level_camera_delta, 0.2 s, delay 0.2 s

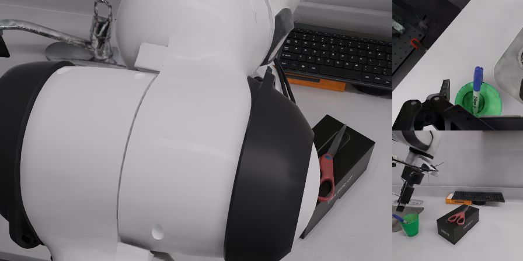R -40 741 608, -46 85 -24, -44 1 90, 82. Camera 885, 0 75 66, 100 0 0

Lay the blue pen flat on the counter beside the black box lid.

R490528493502508498500
